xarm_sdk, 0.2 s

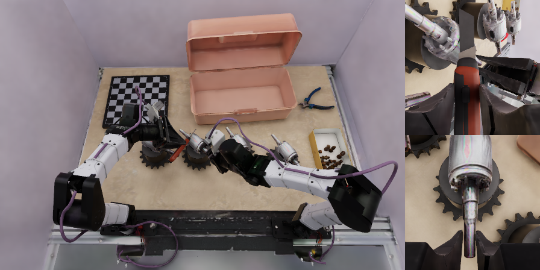R 225 -1 97, 54 57 -62, 74 -67 3, 16. L 262 121 155, 26 -82 -51, -1 -54 84, 31. Camera -145 12 977, 47 3 -88, 2 -100 -3
right.set_servo_cartesian([224.9, -1.4, 96.8, 177.2, -51.9, 50.2])
right.set_gripper_position(151)
left.set_servo_cartesian([262.1, 120.7, 155.1, 121.3, -8.7, 12.5])
left.set_gripper_position(295)

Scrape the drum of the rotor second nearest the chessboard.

right.set_servo_cartesian([224.9, -1.2, 96.8, 177.3, -51.9, 50.1])
right.set_gripper_position(0)
left.set_servo_cartesian([255.2, 110.4, 150.3, 121.6, -7.8, 10.5])
left.set_gripper_position(0)
